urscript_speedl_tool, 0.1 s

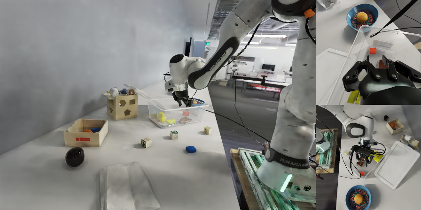R 188 277 918, 29 83 48, 75 12 -65, 52. Camera 358, 2 29 96, 100 -8 0

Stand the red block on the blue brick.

speedl(in_tool([0.001, 0.001, 0.012, 0.00, 0.00, 0.00]), a=5)
rq_move(103)
